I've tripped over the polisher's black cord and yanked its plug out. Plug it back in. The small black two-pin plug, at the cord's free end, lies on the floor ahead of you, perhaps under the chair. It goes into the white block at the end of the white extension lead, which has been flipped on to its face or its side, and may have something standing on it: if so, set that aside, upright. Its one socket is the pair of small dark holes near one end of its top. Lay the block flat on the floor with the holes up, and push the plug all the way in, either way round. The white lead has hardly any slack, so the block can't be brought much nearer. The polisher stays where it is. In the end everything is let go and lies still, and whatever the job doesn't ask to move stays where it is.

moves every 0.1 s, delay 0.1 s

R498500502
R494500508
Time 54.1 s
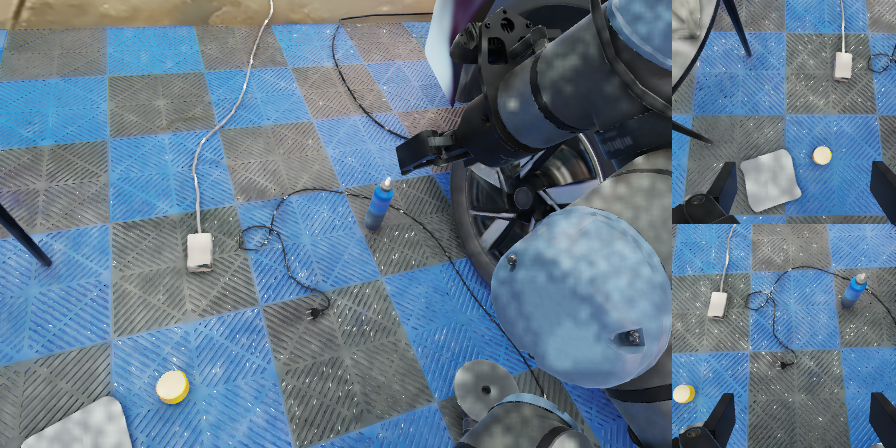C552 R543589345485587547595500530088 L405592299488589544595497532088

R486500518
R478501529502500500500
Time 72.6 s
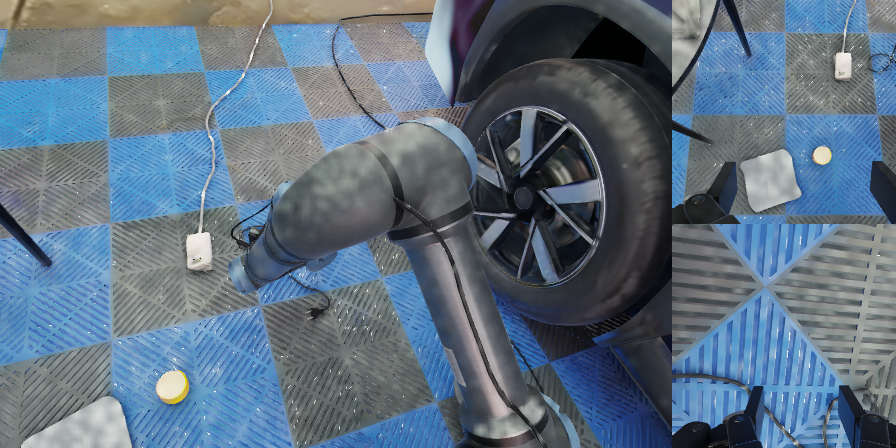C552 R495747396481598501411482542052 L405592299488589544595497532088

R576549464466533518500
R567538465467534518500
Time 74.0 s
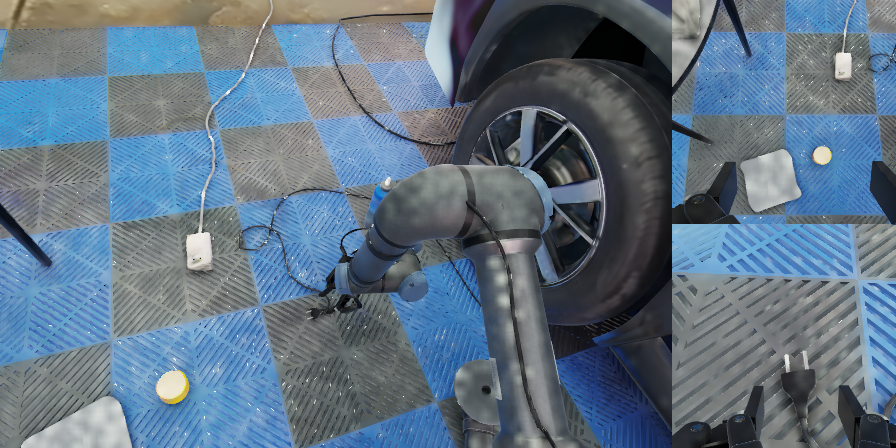C552 R529766378438573472459500591052 L405592299488589544595497532088

R495510498499497502500
R494509498499497502500
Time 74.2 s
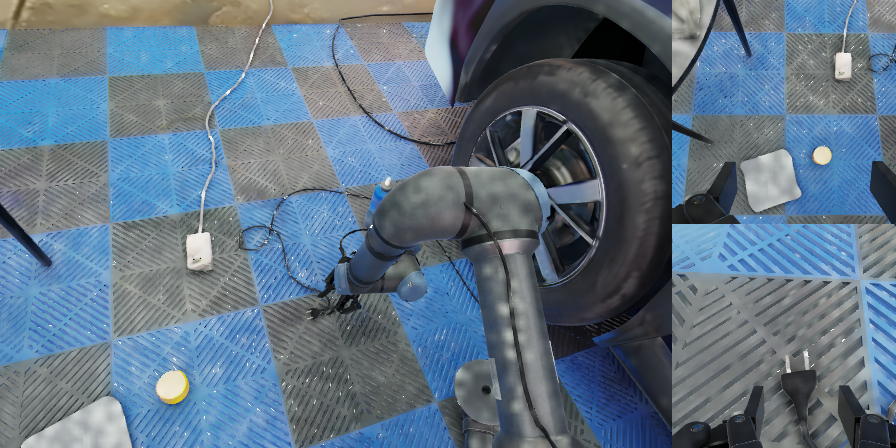C552 R528768378437572471458500591052 L405592299488589544595497532088

R494508498499497502500
R495508498499498502500
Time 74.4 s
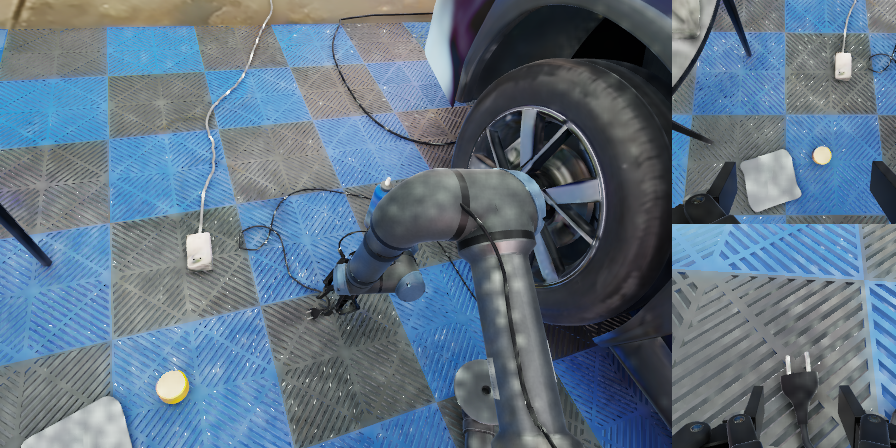C552 R527769378437571470457500590052 L405592299488589544595497532088

R496506498
R497505499499499501500
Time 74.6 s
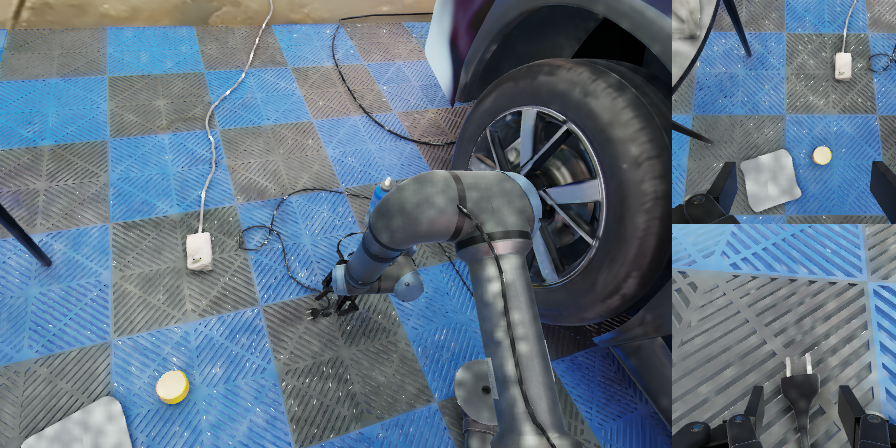C552 R527770377437571469456500590052 L405592299488589544595497532088

R496505499
R497505499499498501500
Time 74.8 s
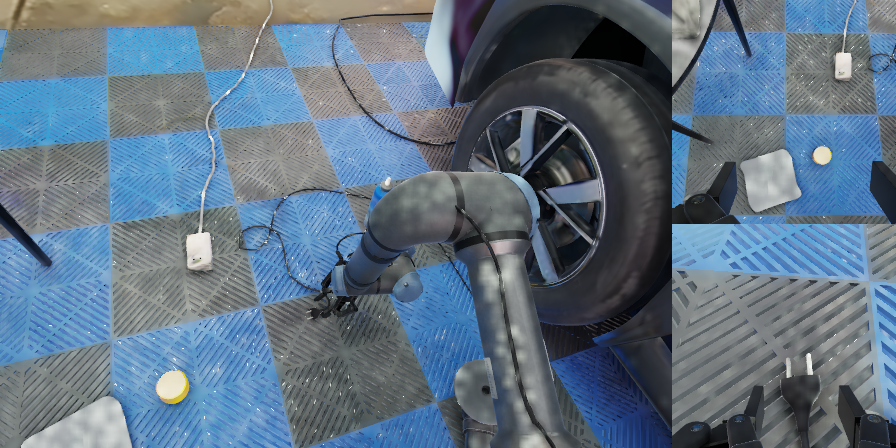C552 R526771377436570468455500590052 L405592299488589544595497532088

R497505498
R497504499499498501500
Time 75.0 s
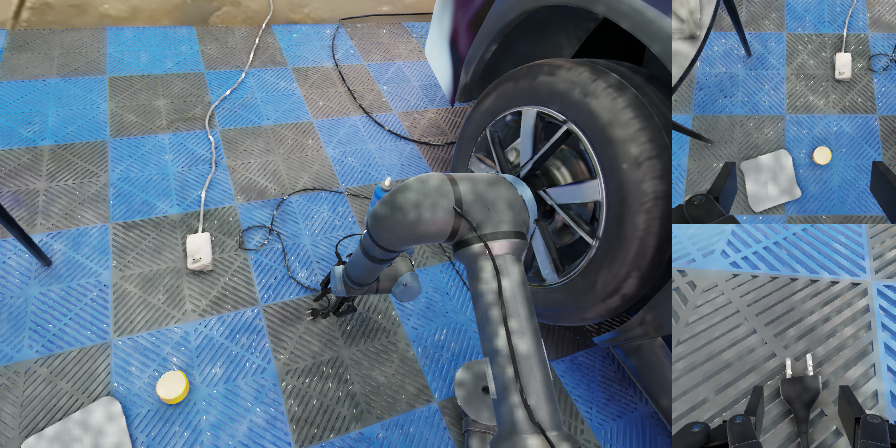C552 R526772377436570467454500589052 L405592299488589544595497532088

R497504499
R497503499500499501500
